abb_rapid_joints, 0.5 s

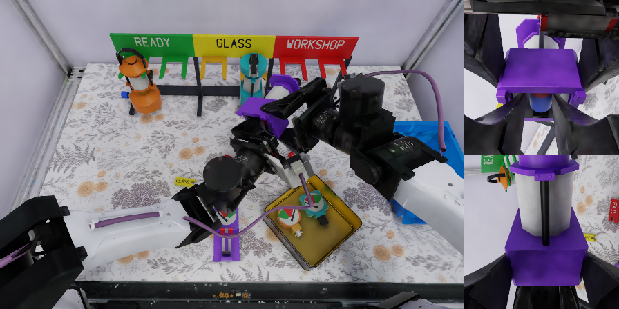R joints 22 79 61 -9 -12 72, 364 -79 246, 72 53 -45, -23 -43 -87, 68. L joints -56 102 53 52 -21 62, 361 -56 238, 82 -56 7, -22 -43 -88, 30. Camera 14 7 708, 50 0 -87, 1 -100 1
T_ROB_R: MoveAbsJ [22.1,79.5,60.7,-9.0,-11.7,72.3], vmax, fine, tool0;
T_ROB_R: g_MoveTo 68.1;
T_ROB_L: MoveAbsJ [-56.2,102.0,53.1,52.4,-21.1,62.5], vmax, fine, tool0;
T_ROB_L: g_MoveTo 30.2;

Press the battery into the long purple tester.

T_ROB_R: MoveAbsJ [22.1,79.5,60.7,-9.5,-11.7,72.2], vmax, fine, tool0;
T_ROB_R: g_MoveTo 27.7;
T_ROB_L: MoveAbsJ [-56.2,103.3,53.4,53.2,-21.4,62.4], vmax, fine, tool0;
T_ROB_L: g_MoveTo 26.6;
